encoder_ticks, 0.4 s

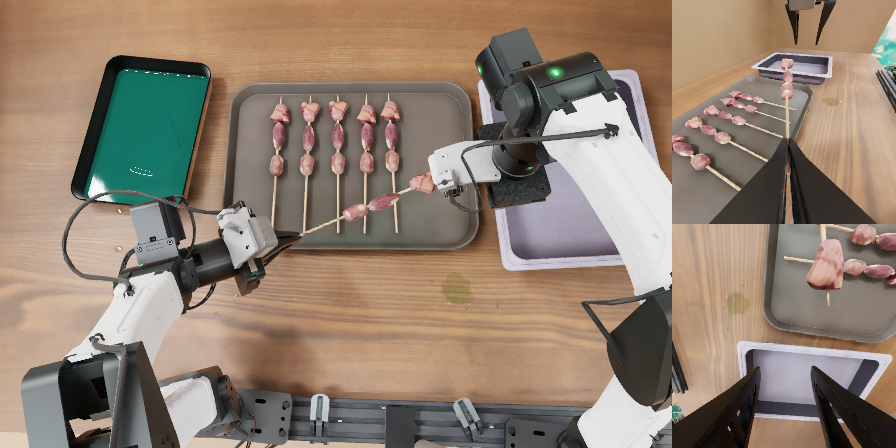R joints 24 110 99 -79 0 -82, 331 -103 155, -2 1 -100, 96 26 -1, 52. L joints 20 76 21 -10 68 65, 243 171 106, 46 -83 -33, -88 -48 -1, 3. Camera 32 53 880, 29 7 -95, 11 -99 -4
2319,3302,3173,1145,2042,1117,52,2275,2918,2287,1929,2820,2788,3

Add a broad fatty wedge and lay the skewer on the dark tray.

2131,3230,3103,1153,2057,1074,52,1946,2769,2136,2374,2360,2143,0
